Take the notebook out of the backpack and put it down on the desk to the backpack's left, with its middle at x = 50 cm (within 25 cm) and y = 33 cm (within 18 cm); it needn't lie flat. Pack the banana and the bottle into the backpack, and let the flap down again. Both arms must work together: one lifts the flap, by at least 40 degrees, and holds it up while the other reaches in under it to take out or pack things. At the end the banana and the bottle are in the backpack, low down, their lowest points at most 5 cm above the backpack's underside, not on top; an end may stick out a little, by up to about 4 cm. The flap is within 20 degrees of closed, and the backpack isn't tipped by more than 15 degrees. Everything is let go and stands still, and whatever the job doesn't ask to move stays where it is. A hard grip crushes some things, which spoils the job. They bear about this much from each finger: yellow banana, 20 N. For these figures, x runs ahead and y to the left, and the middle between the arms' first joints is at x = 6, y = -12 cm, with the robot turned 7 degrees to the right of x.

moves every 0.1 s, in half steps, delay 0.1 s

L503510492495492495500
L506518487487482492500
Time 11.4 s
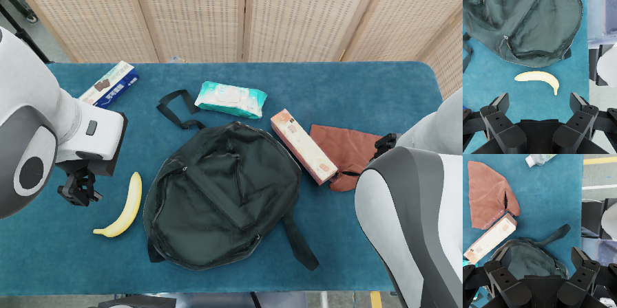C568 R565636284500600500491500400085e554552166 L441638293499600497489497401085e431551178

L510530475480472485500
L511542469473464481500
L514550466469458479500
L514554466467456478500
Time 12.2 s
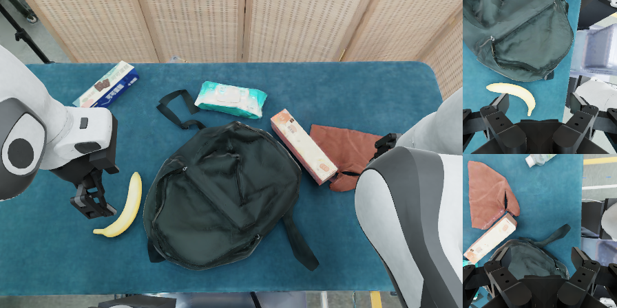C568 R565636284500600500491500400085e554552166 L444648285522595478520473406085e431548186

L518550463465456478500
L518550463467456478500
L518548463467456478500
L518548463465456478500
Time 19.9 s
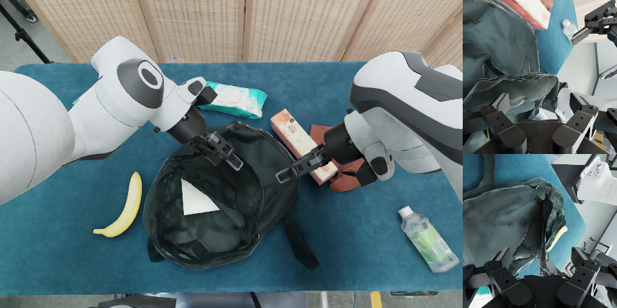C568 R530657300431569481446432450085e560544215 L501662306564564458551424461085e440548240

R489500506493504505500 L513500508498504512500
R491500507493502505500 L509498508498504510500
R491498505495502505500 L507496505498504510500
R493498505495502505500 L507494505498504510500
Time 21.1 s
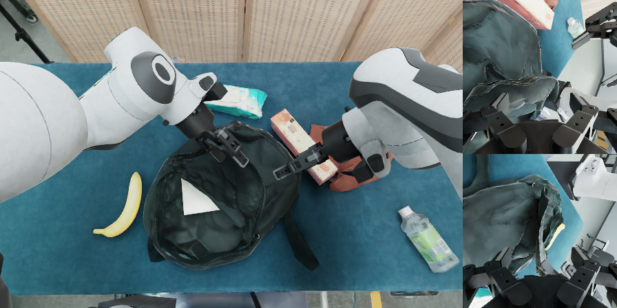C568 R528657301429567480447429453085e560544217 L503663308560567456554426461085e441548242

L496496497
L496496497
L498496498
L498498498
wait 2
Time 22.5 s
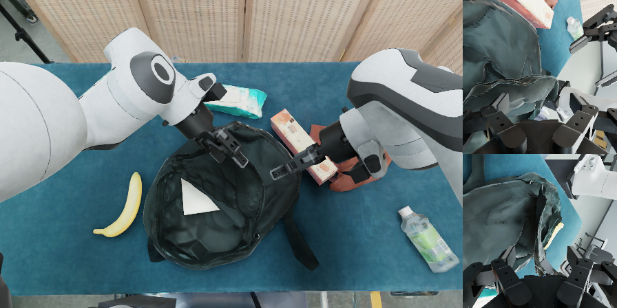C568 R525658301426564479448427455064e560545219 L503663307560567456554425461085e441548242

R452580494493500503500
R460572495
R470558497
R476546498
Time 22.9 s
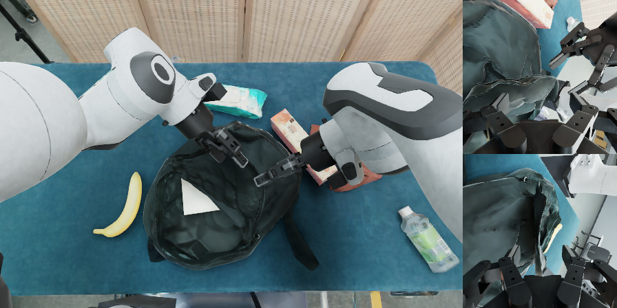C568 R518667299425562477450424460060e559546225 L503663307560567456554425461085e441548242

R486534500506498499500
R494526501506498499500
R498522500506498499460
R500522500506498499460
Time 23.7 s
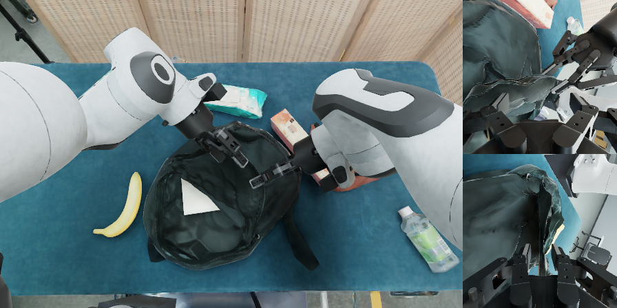C568 R516670299425562477450424458022e558547228 L503663307560567456554425461085e441548242

R500506500502500500479
R502502502500500500488
R502500500500500500494
R502500500500500500494
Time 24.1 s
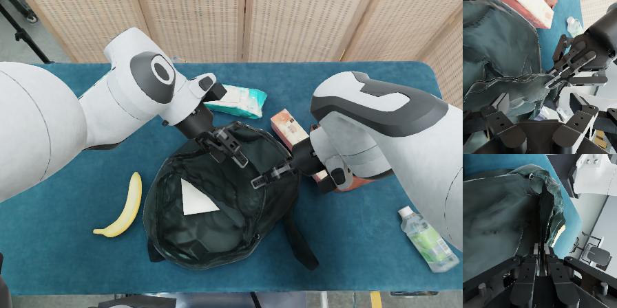C568 R516671299425562477450425458006e558547228 L503663307560567456554425461085e441548242

R502500500500500500494
hold
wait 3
L470490495505502505500
L442482492510504512500
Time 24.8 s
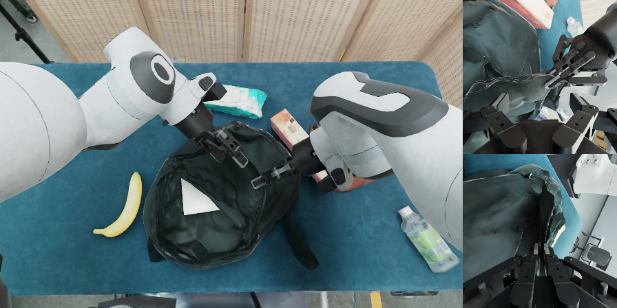C568 R516671299425562477450424458006e558547228 L502662308560567456554426461085e441548241

L439482490510504512500
L424486479513504516460
L416496470515506521460
L407504464516508523461
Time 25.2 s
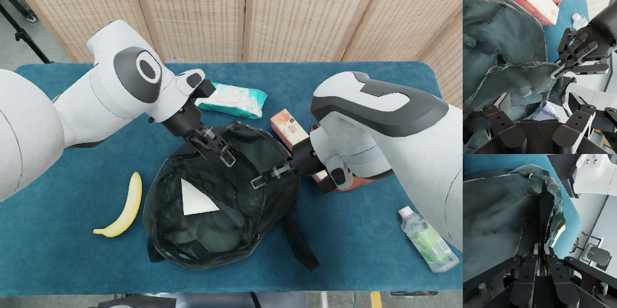C568 R516671299425562477450424458006e558547228 L492660307554573458558432455072e438546236

L412526459518506523470
L418544456520506524479
L423558453520508524488
L445546462515506517500
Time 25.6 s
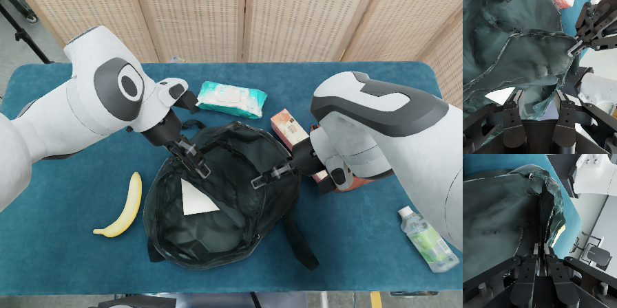C568 R516671299425562477450424458006e558547228 L480664302545582463563442448042e436544228

L447548463515506517500
L441552466517506519500
L435556463519508519500
L446544469515506517500
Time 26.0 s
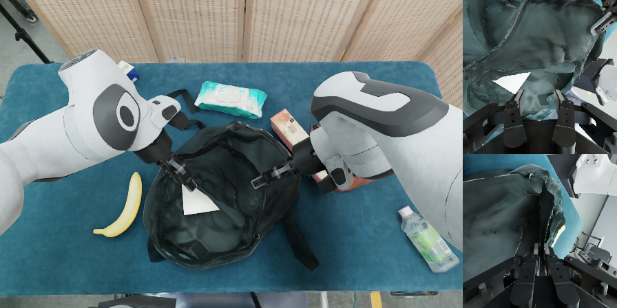C568 R516671299425562477450424458006e558547228 L473671297537587467566451443042e435544224

L454538472514506514500
L459532477514506514500
L463530482512506512500
L466528482512506512500
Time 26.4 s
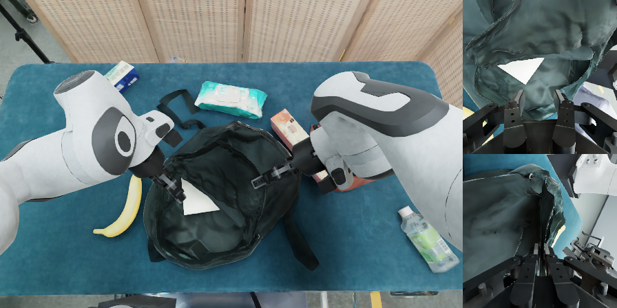C568 R516671299425562477450424458006e558547228 L467677293532590471567457439042e434543221

L470524487511504510500
L473520489509504510500
L477516492509504510500
L479516492509504510500
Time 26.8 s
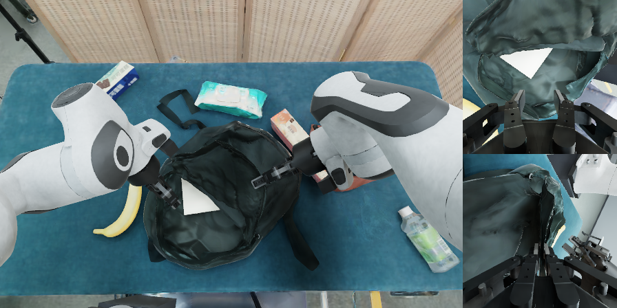C568 R516671299425562477450424458006e558547228 L464680291529592473567461437042e434543219

L481516493509504508500
L481516493507504507500
L483512495507504507500
L486508498505504507500
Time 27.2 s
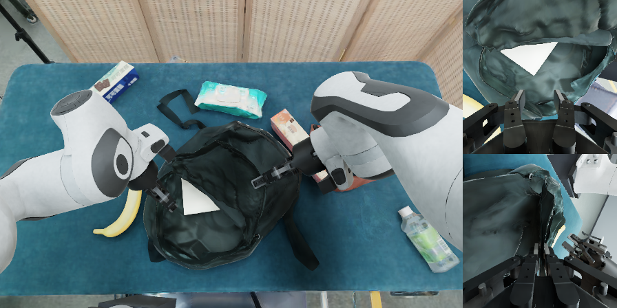C568 R516671299425562477450424458006e558547228 L462681289527593474567463436042e434543218

L490504500505502505500
L493502503505502505500
L493502503505502505500
L493502503503502505500
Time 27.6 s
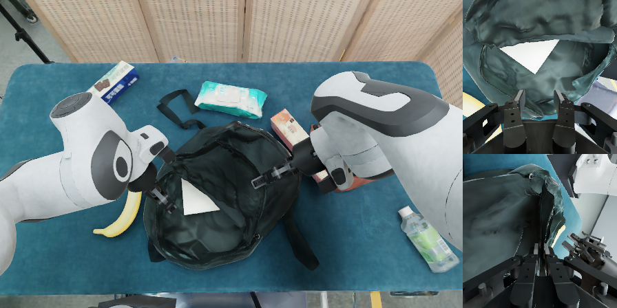C568 R516671299425562477450424458006e558547228 L461682289526593475567464435042e434543218

L494502501
L496502501
hold
hold
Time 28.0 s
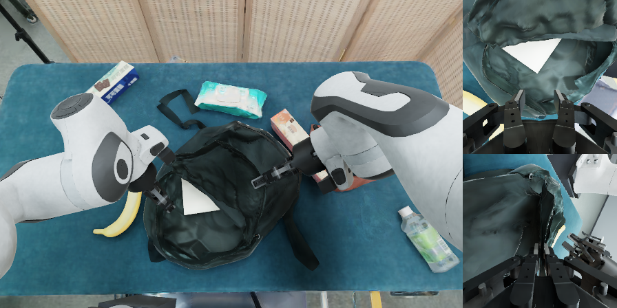C568 R516671299425562477450424458006e558547228 L460682290525594476567466434042e434543217

hold
hold
L512512504507502507494
L521524510514506513494
L536540512523510520500
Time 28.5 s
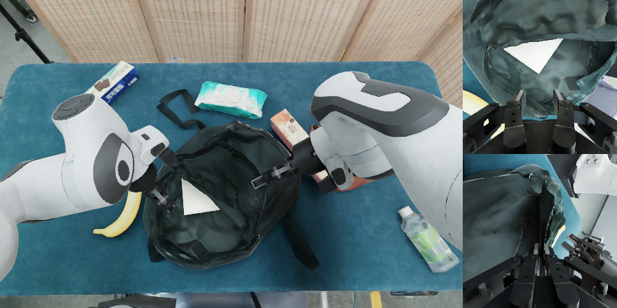C568 R516671299425562477450424458006e558547228 L461683291522595479567470432036e435543217

L549552512526512527500
L555558511526514527500
L557560514524514526500
L547564512519510519500
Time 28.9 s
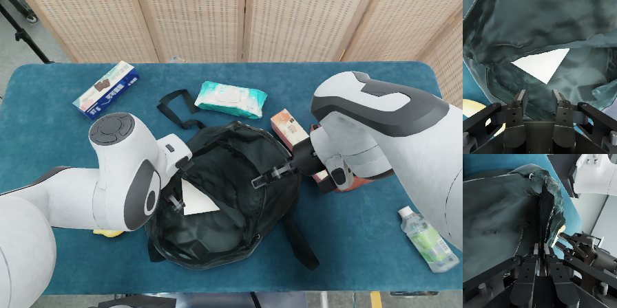C568 R516671299425562477450424458006e558547228 L467689293507600494564491424036e438543220

L539568511514506514500
L525574506507502507500
L515578505
L508574503
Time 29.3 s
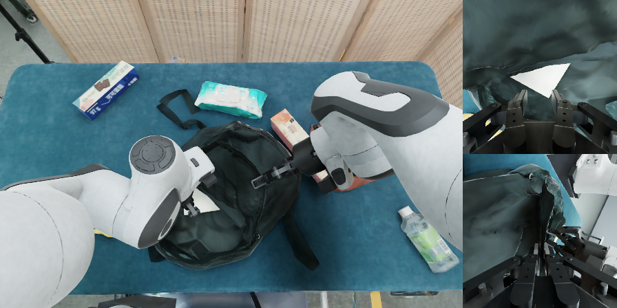C568 R516671299425562477450424458006e558547228 L471696294500600502561502420036e441545228

L503568505494496499500
L501550506494496499500
L502534511496496499500
L502522514496494499500
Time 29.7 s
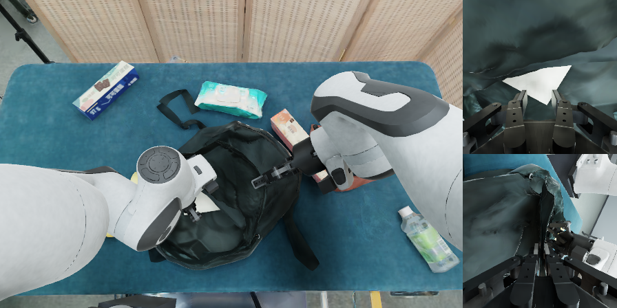C568 R516671299425562477450425458006e558547228 L471703292500600501560501420036e443547236

L503516517
L510514502498484500500
L516514487498472500500
L528516466496460499500
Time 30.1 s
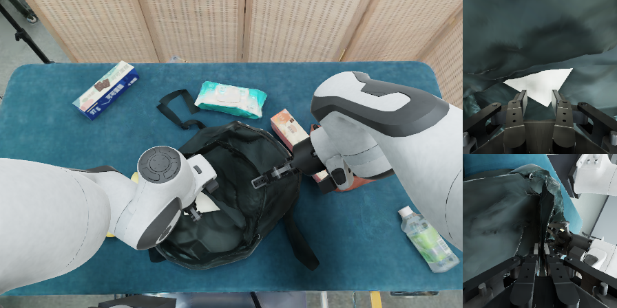C568 R516671299425562477450425458006e558547228 L472703292500600501565501424036e443547237

L537514449498452500500
L540512440498446500500
L541510436498444500500
L541508438498444500500
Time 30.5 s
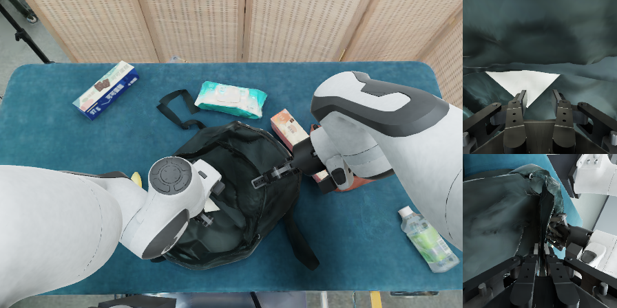C568 R516671299425562477450425458006e558547228 L478705285500600500582500442036e445547237

L540504440498442500500
L540502440498442500500
L543502438498440500500
L544502441498442500500
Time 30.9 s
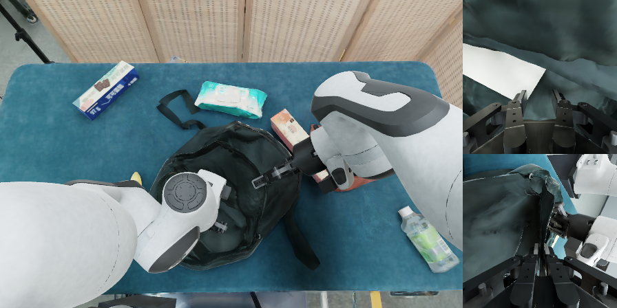C568 R516671299425562477450425458006e558547228 L484705279500600501595500467036e447547235

L546502443498442502500
L541502450498446502500
L538500458498452502500
L528500468498462502500
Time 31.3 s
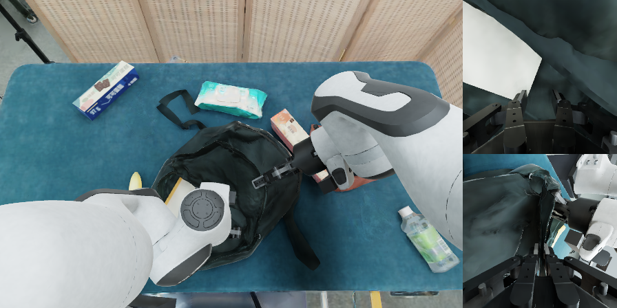C568 R516671299425562477450425458006e558547228 L491705272500600501600500494036e449547233

L520500477498470502500
L511500484498480502500
L506500489498488502500
L503500492498494502500
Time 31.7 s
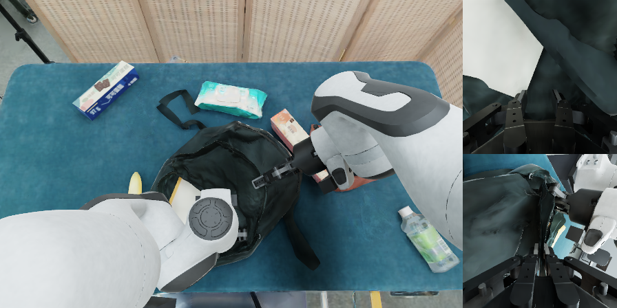C568 R516671299425562477450425458006e558547228 L493705270500600500600500505036e450547232

L503500492
L503468492
L503434492
L487420508499512496506
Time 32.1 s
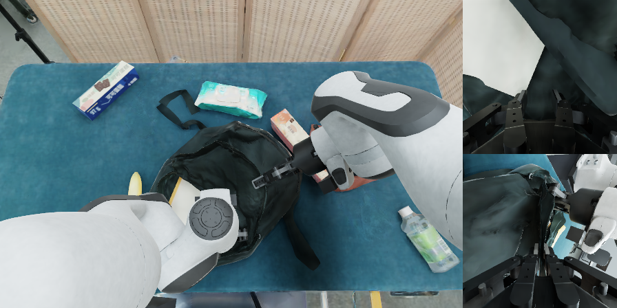C568 R516671299425562477450425458006e558547228 L494703270500600499600500508036e448546229

L467418527498528488506
L447436540497540481500
L430458541493546479500
L427476538492550476500
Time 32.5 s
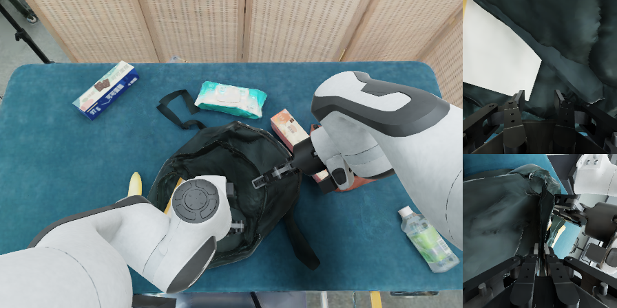C568 R516671299425562477450425458006e558547228 L489693277507600499600493493042e441544220

L431484535492552474500
L442488531492550476500
L455488527492546476500
L470488523493540479500
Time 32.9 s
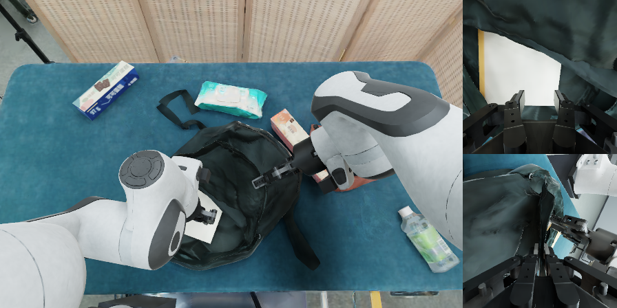C568 R516671299425562477450425458006e558547228 L477692283516598493594483471042e436543220

L489488518495528483500
L495488515494524485500
L498490514494522487500
L496492513494520487500
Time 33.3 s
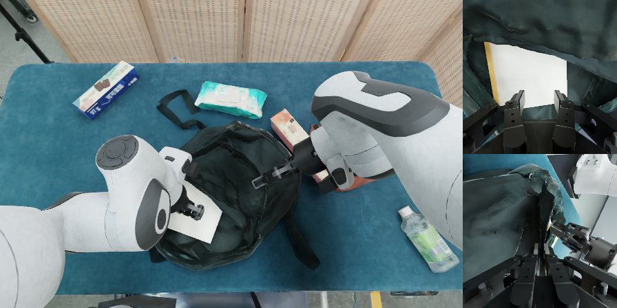C568 R516671299425562477450425458006e558547228 L474691286521597489589477460042e434543221

L493494515496518489500
L491496515496516489500
L491498515496516489500
L489498514494514489500
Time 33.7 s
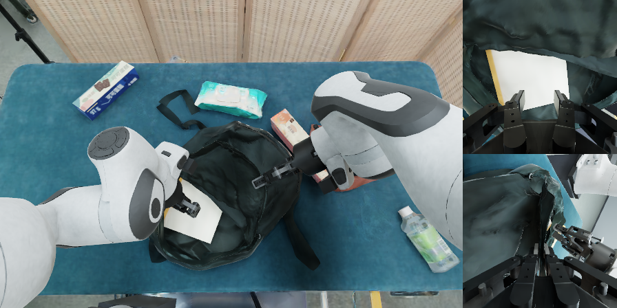C568 R516671299425562477450425458006e558547228 L472690287523596488585474454042e433543222

L492500513493512491500
L494502511495510493500
L499504508495508495500
L501504506495506495500
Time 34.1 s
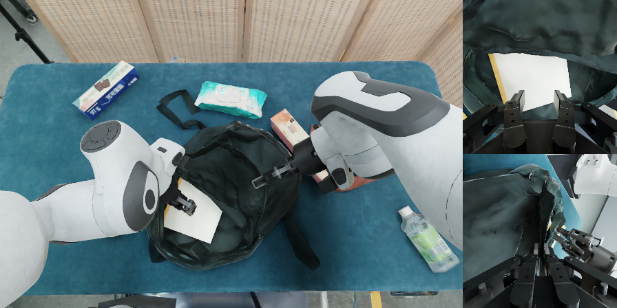C568 R516671299425562477450425458006e558547228 L471689288525596486583472451042e433543222

L501504504495504495500
L501504504497504495500
L499504506
L499504504
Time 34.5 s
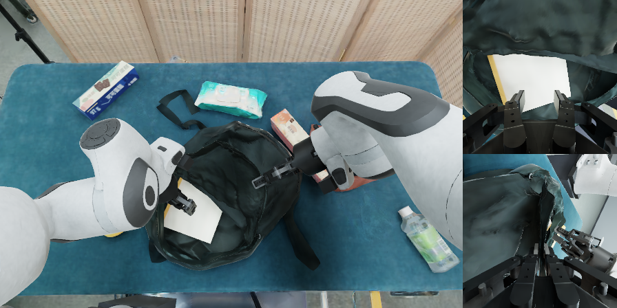C568 R516671299425562477450425458006e558547228 L471690289526595485582470451042e433543223

hold
hold
hold
hold
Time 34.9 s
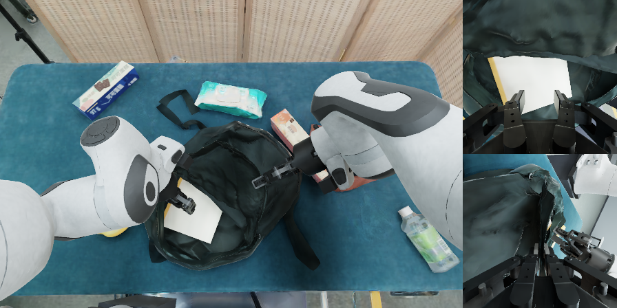C568 R516671299425562477450425458006e558547228 L471690289526595484581469450042e434544224

hold
L503506492503494507528
L505514485508488515528
L506526475512482526524
